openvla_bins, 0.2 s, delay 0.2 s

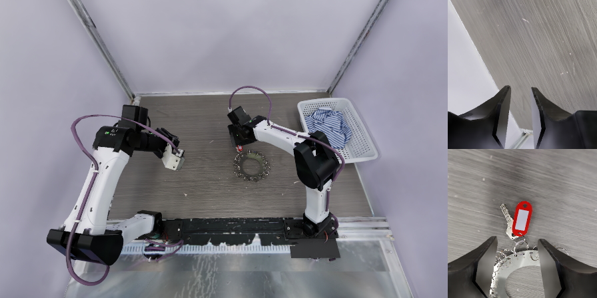R 76 -30 931, -11 2 99, 96 -26 12, 46. L -177 -27 716, 59 8 80, -42 88 22, 24. Camera 856, -3 -49 -87

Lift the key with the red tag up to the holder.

128 132 134 128 127 126 131 128 128 128 128 128 128 68
